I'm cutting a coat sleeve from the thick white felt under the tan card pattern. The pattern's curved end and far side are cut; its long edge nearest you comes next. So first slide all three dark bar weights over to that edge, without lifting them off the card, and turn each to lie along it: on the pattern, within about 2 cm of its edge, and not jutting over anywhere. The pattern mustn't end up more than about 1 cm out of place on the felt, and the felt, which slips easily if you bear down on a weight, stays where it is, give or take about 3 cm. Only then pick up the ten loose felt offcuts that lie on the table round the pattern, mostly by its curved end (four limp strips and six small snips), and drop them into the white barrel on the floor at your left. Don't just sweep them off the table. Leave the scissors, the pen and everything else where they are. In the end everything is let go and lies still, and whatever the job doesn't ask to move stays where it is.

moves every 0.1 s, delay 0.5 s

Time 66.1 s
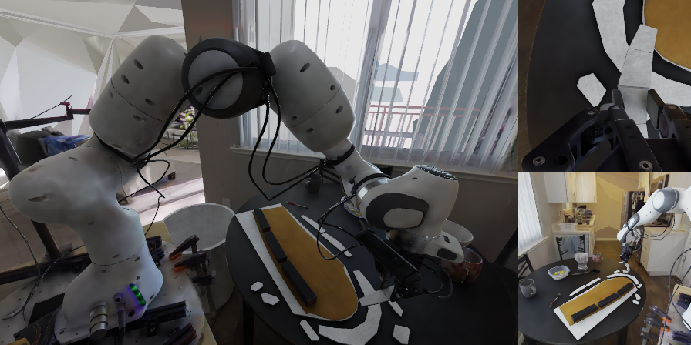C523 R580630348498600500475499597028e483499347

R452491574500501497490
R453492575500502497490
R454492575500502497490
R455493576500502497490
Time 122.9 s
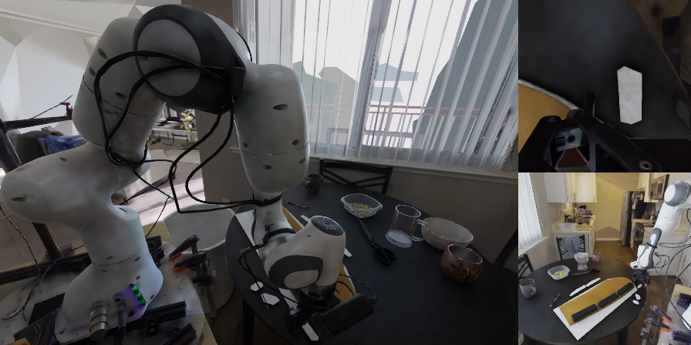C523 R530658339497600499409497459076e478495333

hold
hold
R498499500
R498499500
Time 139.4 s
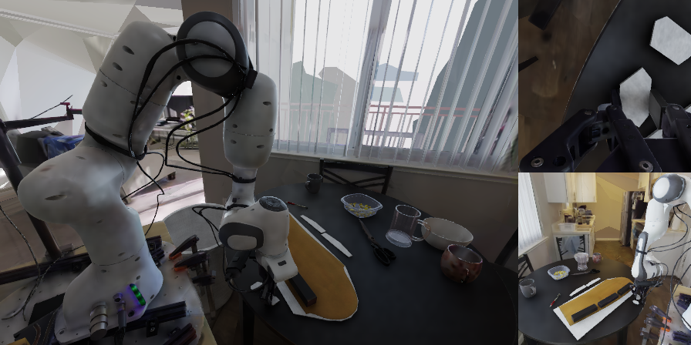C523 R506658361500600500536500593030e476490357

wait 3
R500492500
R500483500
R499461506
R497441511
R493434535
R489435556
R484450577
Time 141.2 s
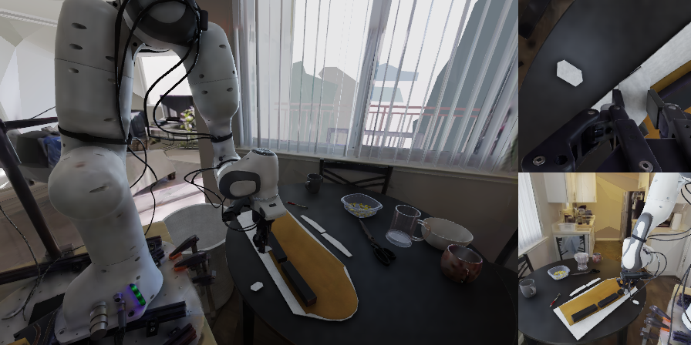C523 R500633394500600501534499594028e448472369

R497515589497501500490
R491516588497501500490
R487516588496501499490
R478516586496501499490
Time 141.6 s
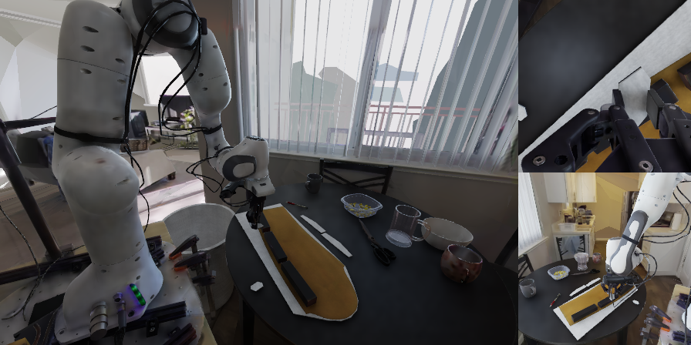C523 R494630422499600502535498594028e443473379

R472516584497501499490
R464516580497501499490
R459516576497501499490
R452517571497502499490
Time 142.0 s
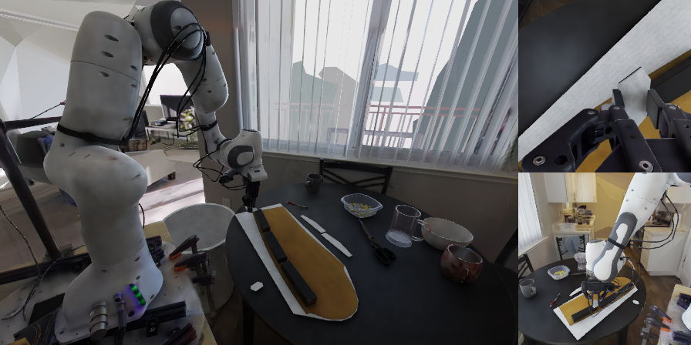C523 R488630449499600502535498594028e440478389

R446517567497502499490
R440517560497501498490
R436517556497501498490
R437516549497501498490
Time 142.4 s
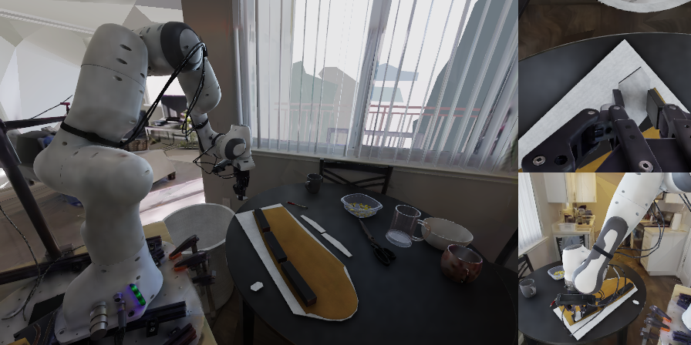C523 R475630474498600502535499594028e435484400

R439516544497501498490
R456516534498501498490
R472516526498502498490
R492516516498502498490
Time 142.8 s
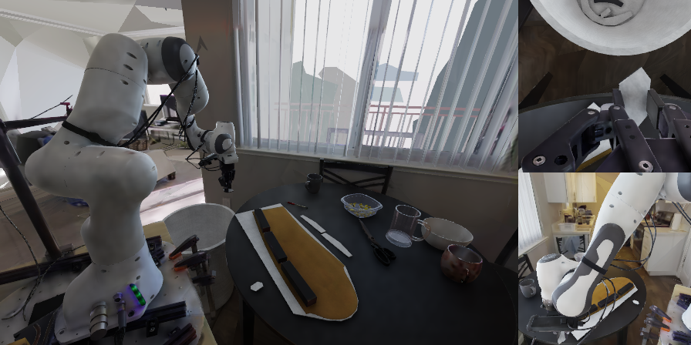C523 R455630493498600502535499594028e427489407

R505516509498502498490
R511515505498501498490
R511515504498501498490
R510514503498501498490
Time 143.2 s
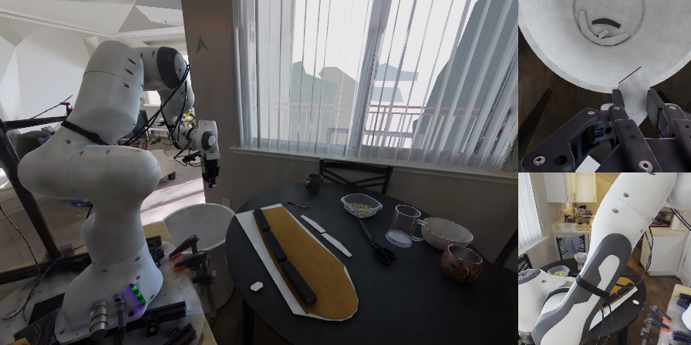C523 R433630505498600501535500594028e419493412

R510514503498501498490
R508513503
R506509503
R502505503
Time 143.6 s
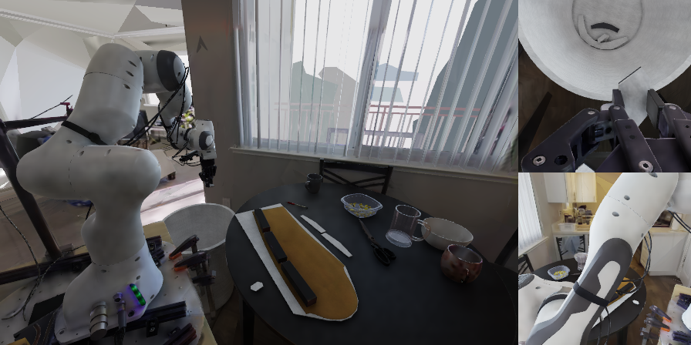C523 R430631507498600501535500594028e418495413

hold
R498498501
R498497499
R498497498
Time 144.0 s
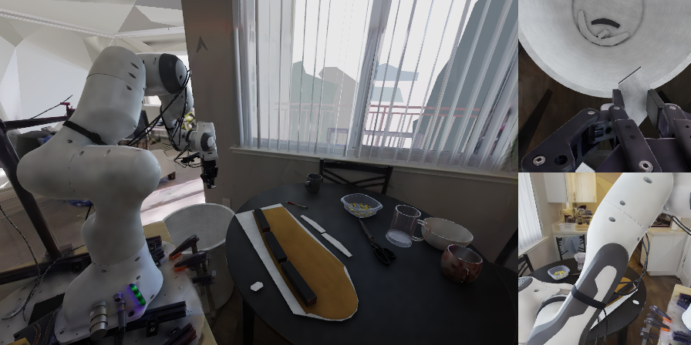C523 R432634508499600500536501593028e418497415

R498498498
R498498497
R498498497
R499498497
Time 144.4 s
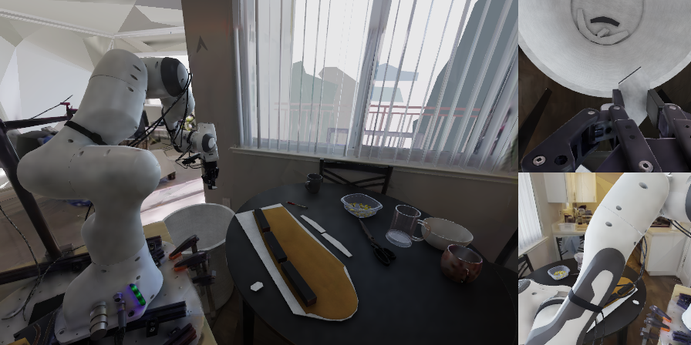C523 R433635509500600499536501593028e419498416

R499498497
R499498497
R499498497
R500498497
R500498497
R500498498
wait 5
R504501493500499500540
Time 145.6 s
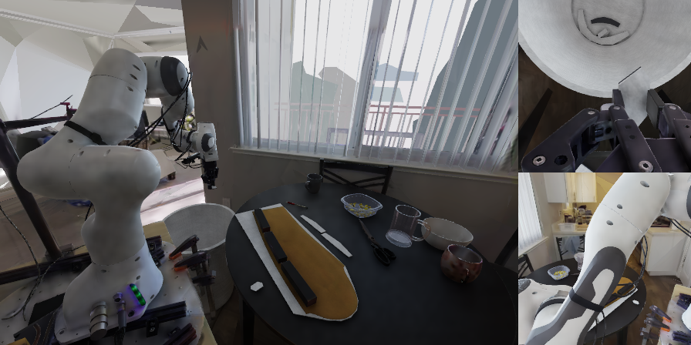C523 R433634508500600499536501593028e419498415

R508501485500498500540
R518501464500493500540
R529500446501487500540
R538498428502482500531
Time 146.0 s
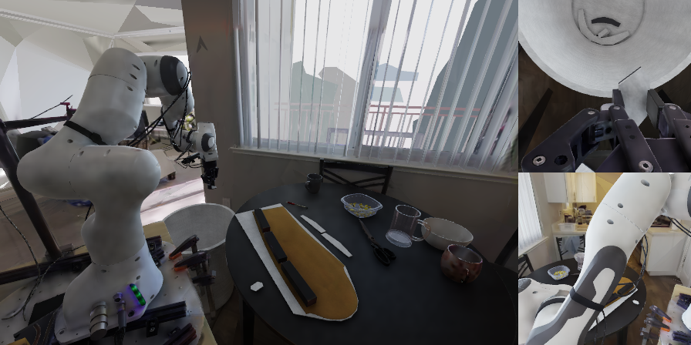C523 R433634508500600499536501593028e419497415

R542497416502480500521
R541495410503478501511
R539493409503477501500
R537492410503477501500
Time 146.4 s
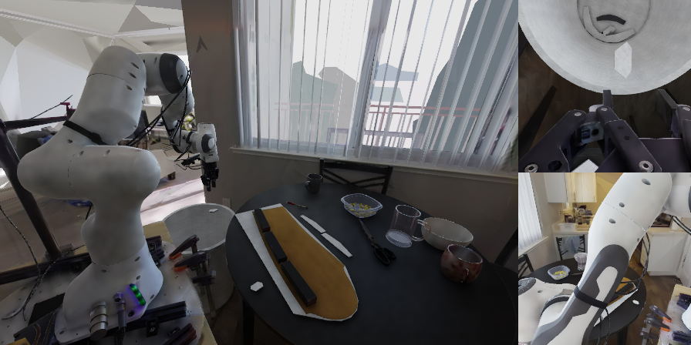C523 R434635502500600497534503594051e420495413

R537492411503477500500
R537492413504477500500
R537493414504477500500
R538493415504477500500
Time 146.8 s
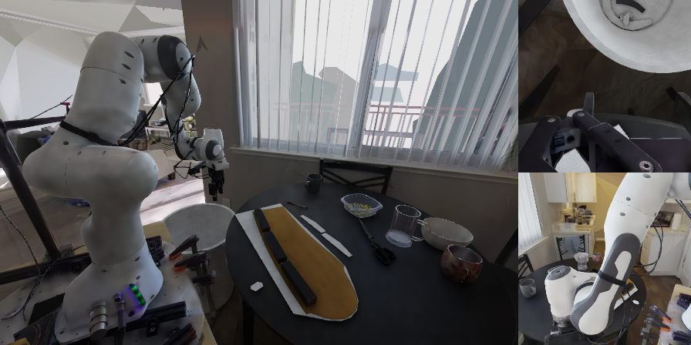C523 R448637479500600496516504599077e426486405

R540493417504477499500
R541493418504477499500
R542493419504477499500
R542493420504477499500
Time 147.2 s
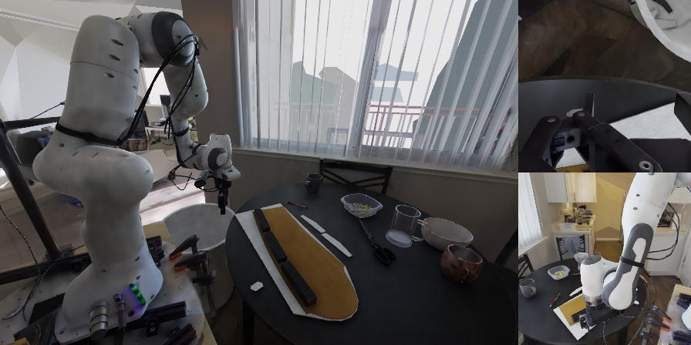C523 R459637450499600496495504600077e433478393

R543493421504477498500
R544496422504478498500
R545498422503480497500
R544509427503485497500
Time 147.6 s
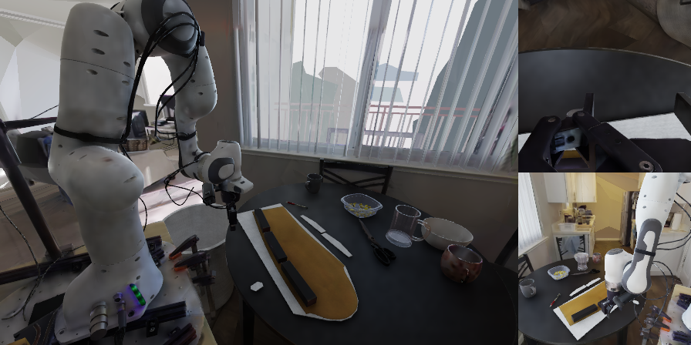C523 R471637423498600497474503596077e440473381

R544518430503490497500
R535532450502494497500
R527545467502496498500
R520548488502496498500
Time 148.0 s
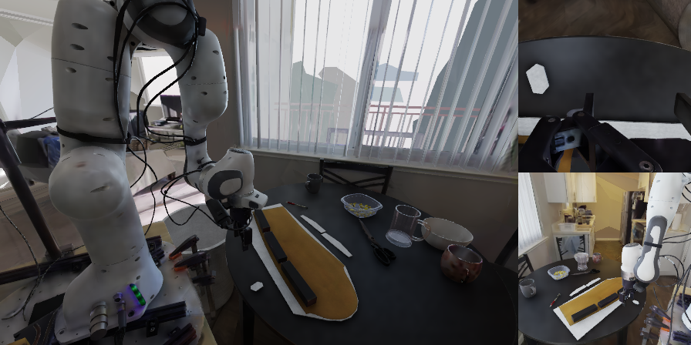C523 R482637396497600497454501589077e447471369

R517548499501496499500
R517541503501497498500
R518534502501497498500
R518527501501498497500
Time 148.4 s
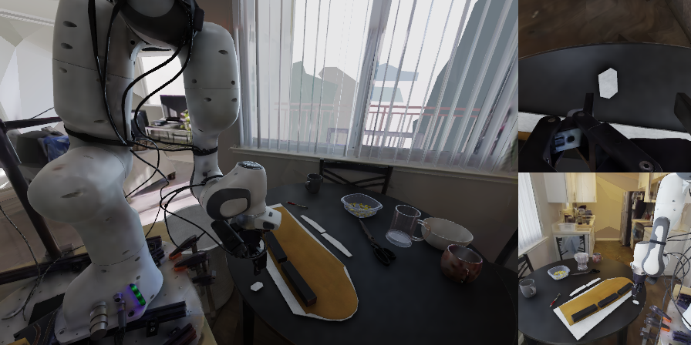C523 R491640374499600498447501585077e455473360

R518522500500498497500
R518518500500498496500
R517516500500498496500
R516513501500498497500
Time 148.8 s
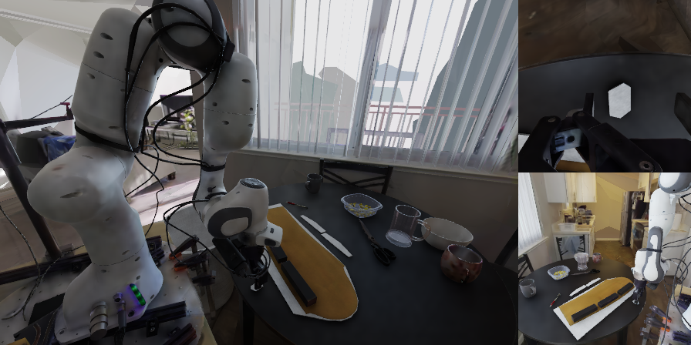C523 R491651372497600499446499584077e466482362

R516510500500499497500
R516508500500499497500
R516507499500499497500
R515507499500499497500
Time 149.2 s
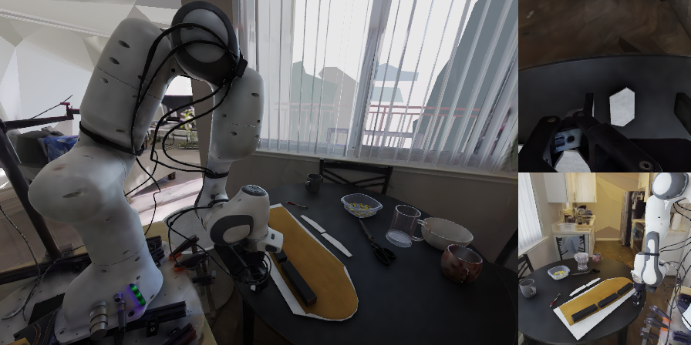C523 R491655373497600499446499584077e471487364

R515507499500499497500
R513507499500499497500
R509506500
R504504500
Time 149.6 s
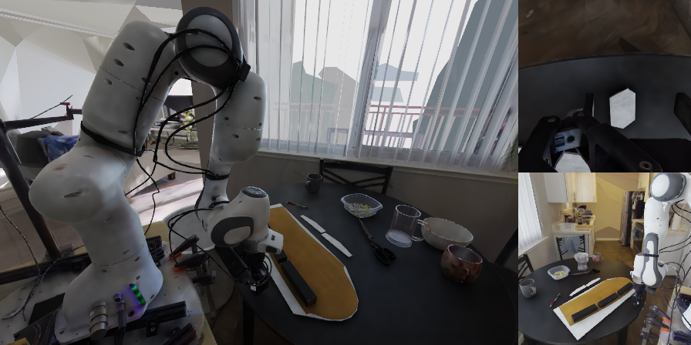C523 R492657373497600499445499584077e472488365

hold
hold
R500498500
R500497499
